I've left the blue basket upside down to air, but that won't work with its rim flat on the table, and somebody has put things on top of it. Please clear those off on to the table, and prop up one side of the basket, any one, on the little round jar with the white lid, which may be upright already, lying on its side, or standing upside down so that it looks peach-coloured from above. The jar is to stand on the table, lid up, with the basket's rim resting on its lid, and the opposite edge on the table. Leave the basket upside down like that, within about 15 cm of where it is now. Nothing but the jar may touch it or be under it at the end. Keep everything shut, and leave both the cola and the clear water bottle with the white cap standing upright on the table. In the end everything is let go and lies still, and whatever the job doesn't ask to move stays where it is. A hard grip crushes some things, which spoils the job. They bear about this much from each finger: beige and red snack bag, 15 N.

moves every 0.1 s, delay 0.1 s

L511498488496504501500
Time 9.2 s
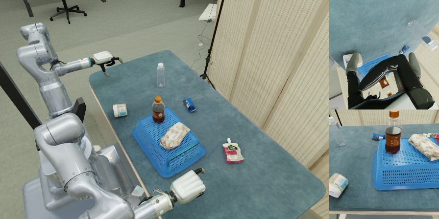C547 R528694335502576564578459547103e469618282 L428693516566571474571454554102e353619489

L521496476492507501500
L533492464487512502500
L538492457484515503500
L541490454483517505500
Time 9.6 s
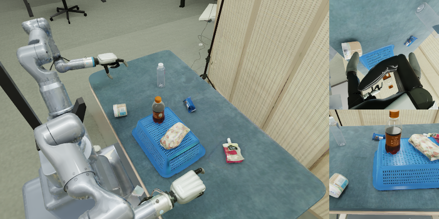C547 R528694335502576564578459547103e469618282 L437691505561567457577463551102e358613491

L540492453482517506500
L540492454483516506500
L540493454484514506500
L541492454486512506500
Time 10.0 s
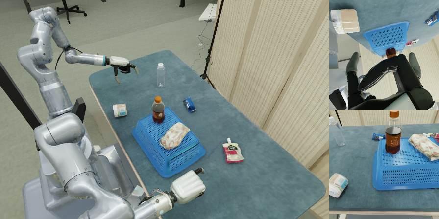C547 R528694335502576564578459547103e469618282 L453688486543555429590482540102e370603493

L541491454487511506500
L541489454490509504500
L541488454493507503500
L541487452493505503500
